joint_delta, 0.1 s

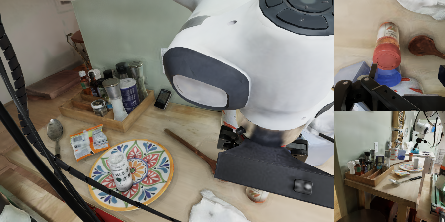R joints -15 26 -52 -110 52 124 -101, 361 -536 167, 36 2 -93, -11 99 -2, 87. Camera 38 -537 517, 68 44 -59, 49 -87 -9

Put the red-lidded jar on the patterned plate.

R435581542604536446486501
